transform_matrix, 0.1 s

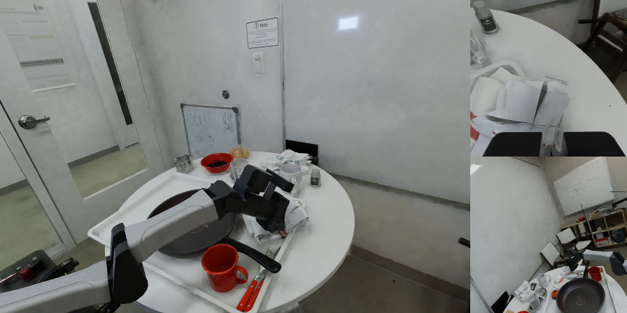R 617 -284 48, 70 -35 -63, -45 -89 0, 0. Camera 138 -528 550, 71 56 -43, 57 -81 -12
matrix: 0.559 -0.452 0.695 0.617 -0.281 -0.892 -0.354 -0.284 0.780 0.003 -0.626 0.048; gripper: 0.000

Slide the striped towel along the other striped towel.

matrix: 0.536 -0.452 0.713 0.625 -0.271 -0.892 -0.362 -0.277 0.799 0.001 -0.601 0.074
